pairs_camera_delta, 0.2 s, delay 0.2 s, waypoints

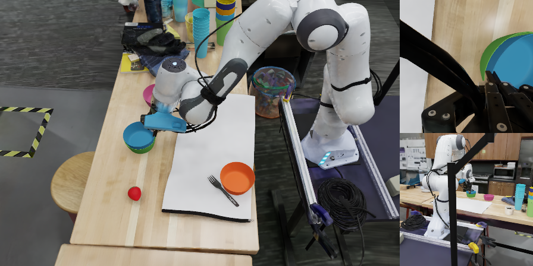R -167 0 1191, -27 59 76, -96 -12 -25, 2. Camera 1012, 0 -61 -80

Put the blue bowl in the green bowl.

position x=+0 y=-1 z=-2 rotation rx=+0.2 ry=+0.0 rz=-0.3 grip=+36
